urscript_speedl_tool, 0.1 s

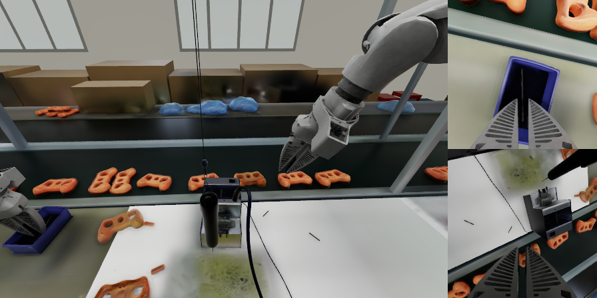R 176 324 406, -27 93 24, -91 -33 26, 13. L -608 542 351, 7 99 9, 96 -9 25, 17. Base. Camera 579, 0 54 84, 100 0 0

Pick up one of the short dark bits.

speedl(in_tool([0.000, 0.000, 0.000, 0.00, 0.00, 0.00]), a=5) # right
rq_move(227) # right
speedl(in_tool([0.000, 0.000, 0.000, 0.00, 0.00, 0.00]), a=5) # left
rq_move(211) # left
set_base([0.000, 0.000, 0.00])
